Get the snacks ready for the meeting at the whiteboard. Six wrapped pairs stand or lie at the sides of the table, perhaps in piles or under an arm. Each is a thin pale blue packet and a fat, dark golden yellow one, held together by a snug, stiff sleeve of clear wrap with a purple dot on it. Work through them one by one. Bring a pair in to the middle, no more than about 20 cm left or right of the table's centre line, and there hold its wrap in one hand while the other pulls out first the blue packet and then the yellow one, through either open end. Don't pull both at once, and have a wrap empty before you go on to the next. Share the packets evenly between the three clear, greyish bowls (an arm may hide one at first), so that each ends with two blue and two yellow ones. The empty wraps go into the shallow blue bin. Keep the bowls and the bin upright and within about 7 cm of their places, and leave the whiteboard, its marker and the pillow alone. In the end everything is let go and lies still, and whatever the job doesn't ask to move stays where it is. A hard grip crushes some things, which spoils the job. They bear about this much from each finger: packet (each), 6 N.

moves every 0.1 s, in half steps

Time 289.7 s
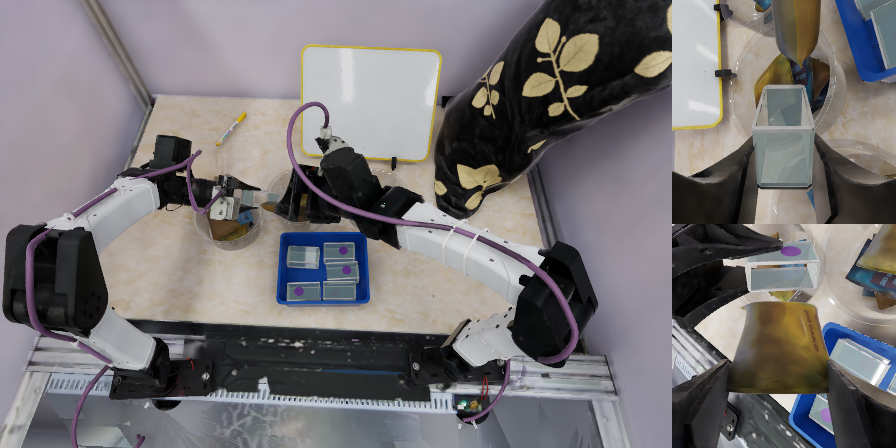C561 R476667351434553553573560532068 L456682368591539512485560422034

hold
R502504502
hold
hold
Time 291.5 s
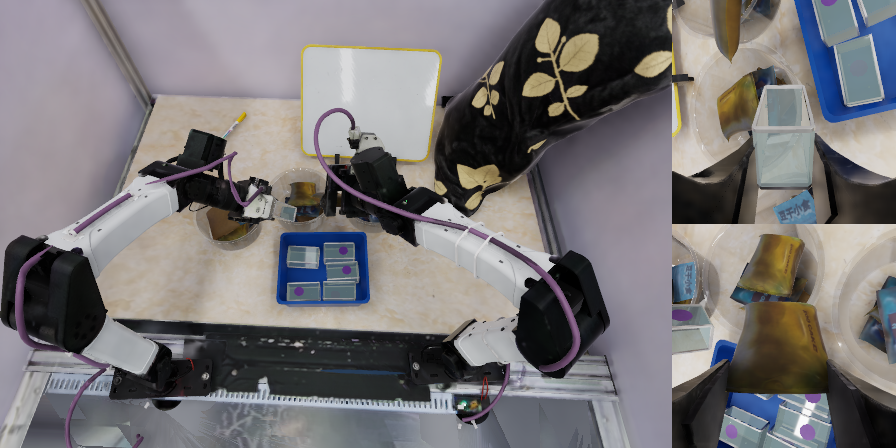C561 R500677363457561567590533527068 L467681359581558508480540411033

R563528553519516473500 L522506453474470537490
R552520550517514477500 L514504463478472533490
R559522553517516475500 L522502457478472533490
R563524557519516473500 L520504455476470537490
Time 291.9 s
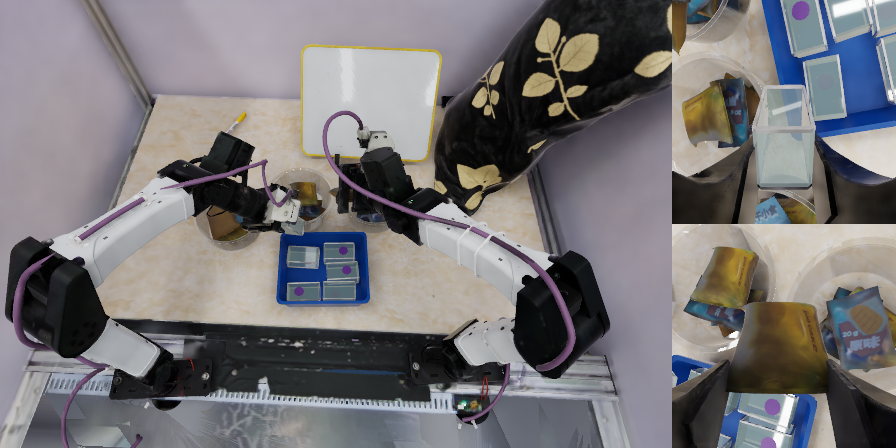C561 R507680367467560572594523524068 L473682352573569506481528406033

R552526550515514475500 L512506463480472533490
R556538551515516473500 L520514455478472535490
R556544551515516471500 L518526453474470539490
R550540548515514475500 L512530461476472537490
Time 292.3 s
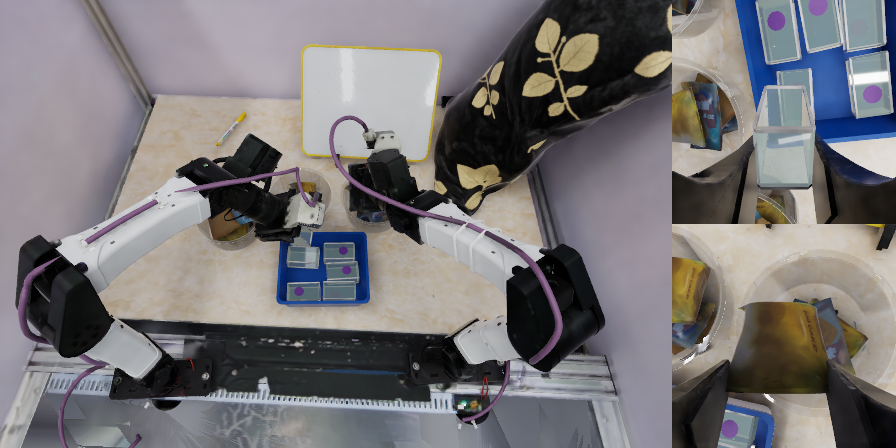C561 R517686373479560578598509520068 L479681344561579503487514402033

R546550544511514477500 L516530457478472537490
R534554540511512483500 L512530455480470537490
R522552533509510488500 L508540464484472535490
R515550525508508492500 L509548470487476531490
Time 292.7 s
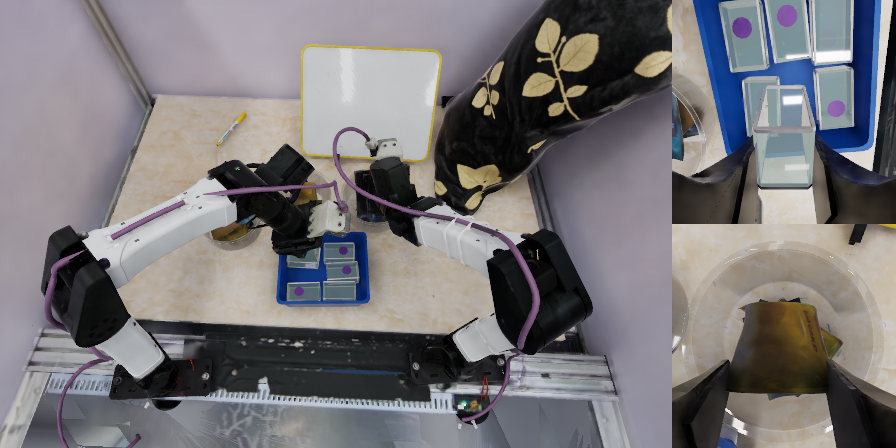C561 R522695376487560579599500516068 L484684337551586498493502400033

R507526522508506496500 L495558484493482524490
R503508522510506498500 L488562499499484518490
R503504518508506498500 L486562503503488514490
R505506514506506498500 L488568505505492512490
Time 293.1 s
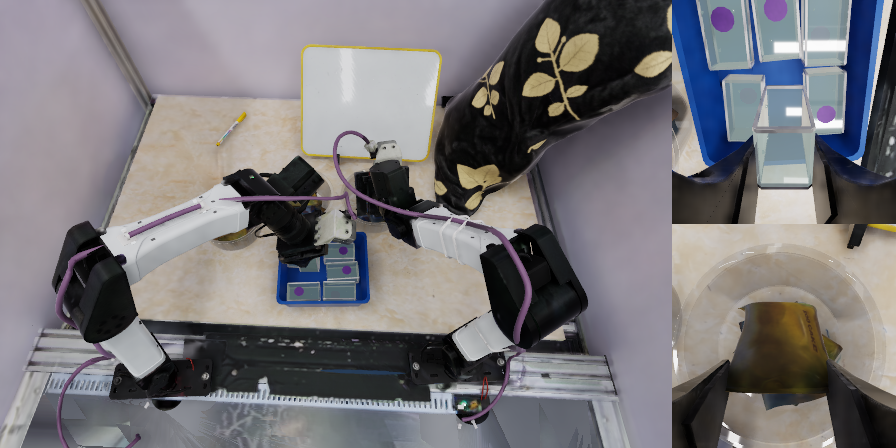C561 R522696378487558581599499516068 L484690335546589497498498400033

R505508512504506498500 L490568506504494510490
R504510510502506498500 L494566508506494508490
R504508508502506498500 L494552506506494508490
R502504506 L494548506506494508490
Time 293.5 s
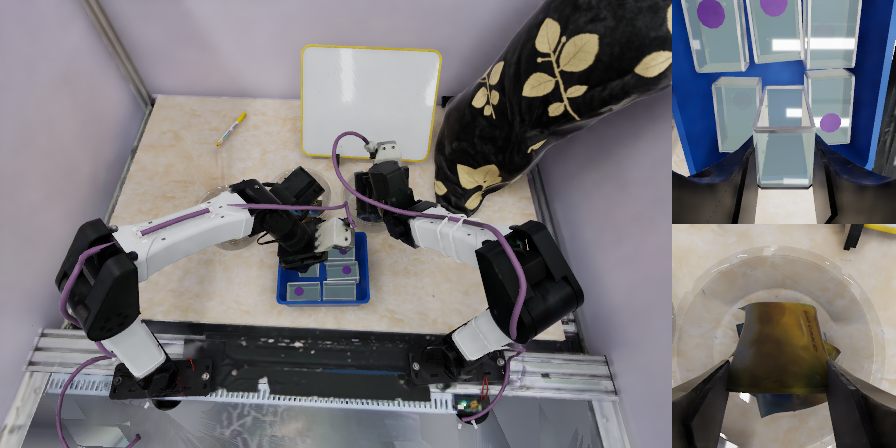C561 R522697379489557581599498514068 L483696335545589497498498400033

L494544506506496506490
L492548504504496508490
L490544502504496510490
L490540502504496508490
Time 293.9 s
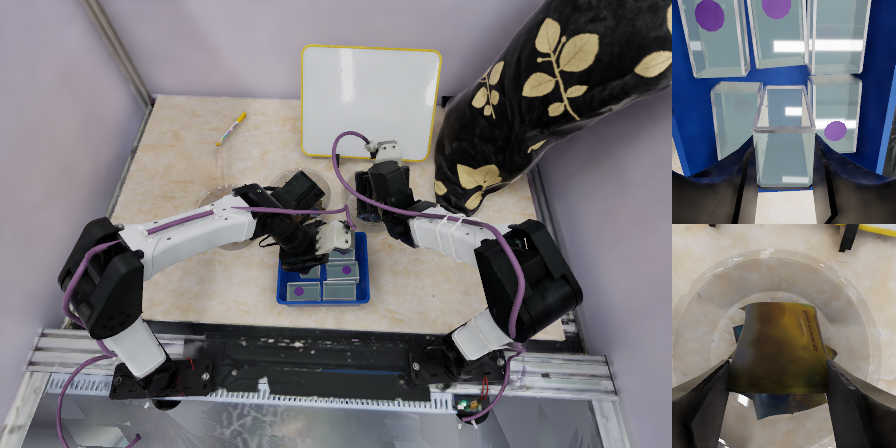C561 R523697379491557582599497513068 L484699336546589498499498400033

L490538502504496508490
L488540501504496508490
L488536501504496508490
L488536501504496508490
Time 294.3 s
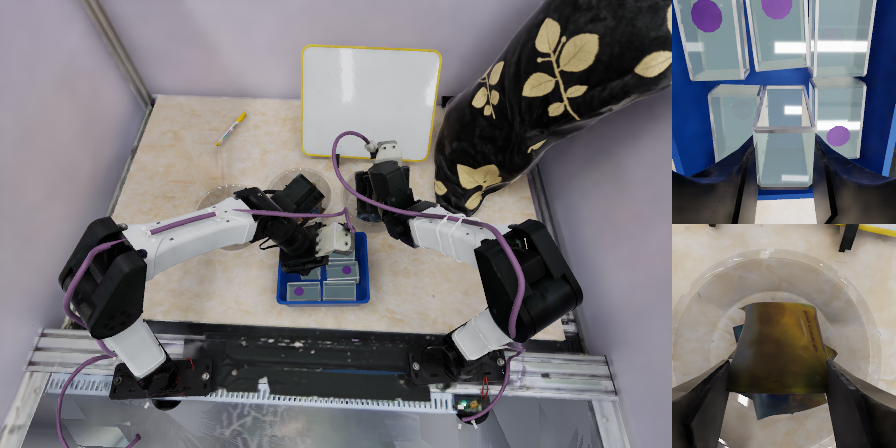C561 R523697379491557582599497513068 L484701335546589498499499400033

L488536501504496510490
L488532501504496510490
L488530501502496510490
L486528501502496510490
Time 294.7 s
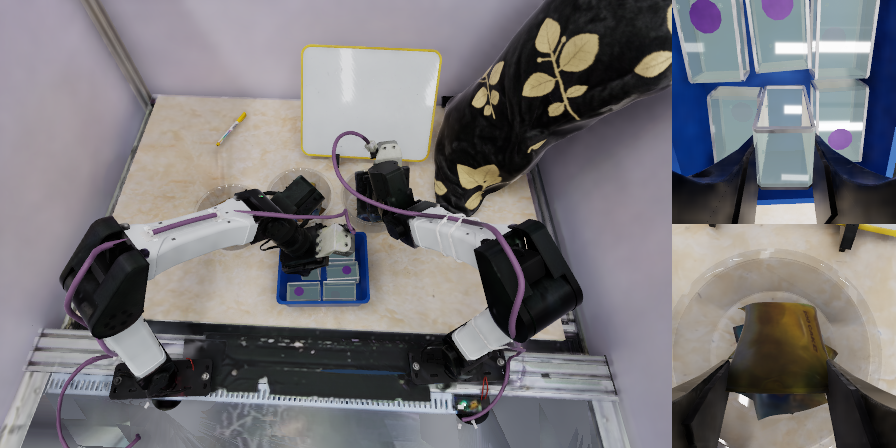C561 R523697379491557582599498513068 L484703336546589498499499400033

L486526501502496510490
L486526501502496510490
L488524501504496510490
L488522501502496508490
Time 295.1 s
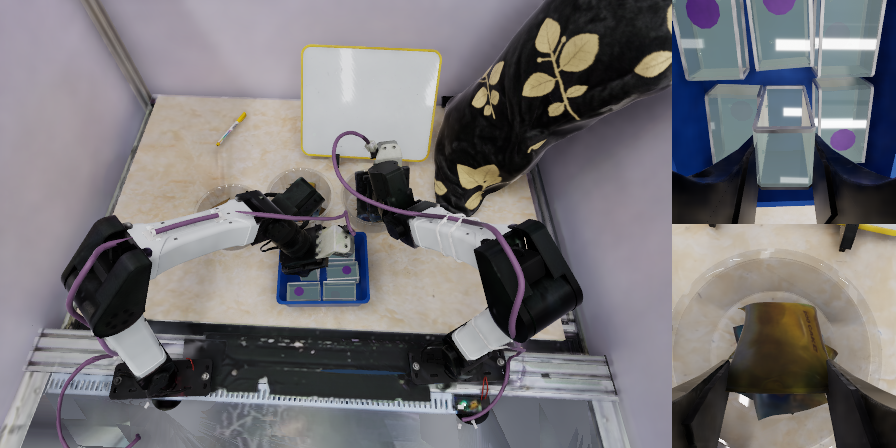C561 R523697379491557582599498513068 L483704336544590499499499400033

L492516498502498506490
L498506500
hold
hold
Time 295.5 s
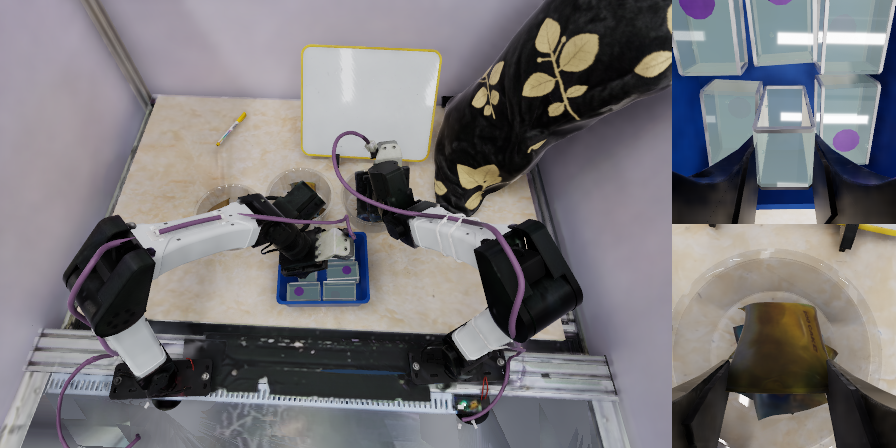C561 R523697379491557582599498513068 L482706336542591500500500400033

hold
hold
hold
R500500498500498500519 L500498498500500500530
R500498498500498500519 L500498498500500500530
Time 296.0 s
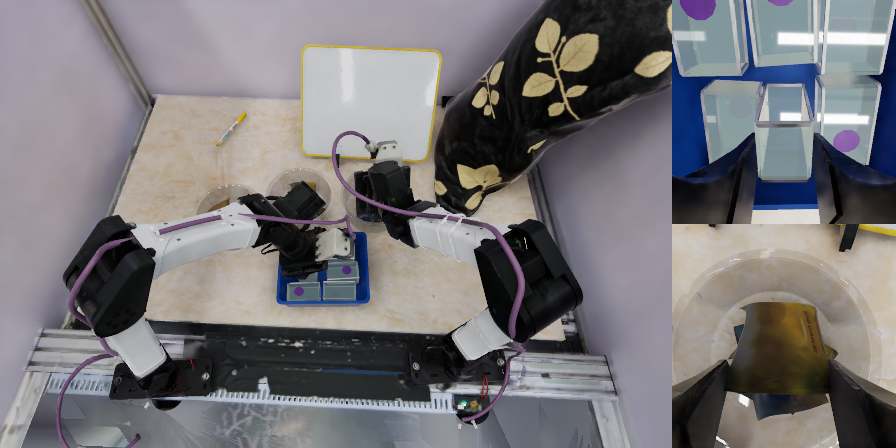C561 R523697379491557582599498513078 L482706336542591501500501400049

R500492496500498500515 L498486498500500500525
R500486492 L496474498
R501470484 L494454498
R503454476 L492432498
